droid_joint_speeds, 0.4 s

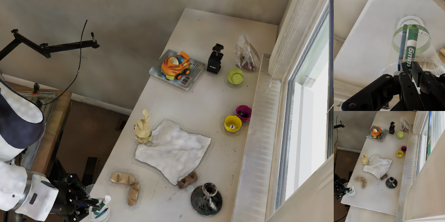R joints 20 -10 -66 -129 31 139 -89, 454 -367 100, 54 13 -83, -34 94 -7, 13. Camera 656 -590 822, -3 60 -80, 100 5 0

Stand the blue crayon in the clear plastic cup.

[-0.28, -0.27, 0.22, 0.03, -0.38, -0.15, 0.25, 0.62]
